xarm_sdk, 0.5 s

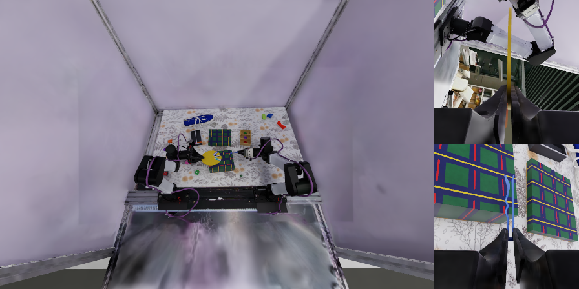R 269 -122 101, 15 95 -29, 83 4 56, 8. L 195 114 176, 8 -100 0, 31 3 95, 3. Camera -169 10 958, 50 2 -86, 0 -100 -2
right.set_servo_cartesian([268.7, -121.7, 100.6, 117.2, -51.1, 149.2])
right.set_gripper_position(77)
left.set_servo_cartesian([194.6, 114.1, 176.5, 90.0, 18.4, 4.8])
left.set_gripper_position(29)

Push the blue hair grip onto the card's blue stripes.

right.set_servo_cartesian([291.0, -68.2, 138.2, 93.7, -31.5, 181.2])
right.set_gripper_position(0)
left.set_servo_cartesian([197.9, 114.0, 176.5, 90.1, 18.6, 6.3])
left.set_gripper_position(0)
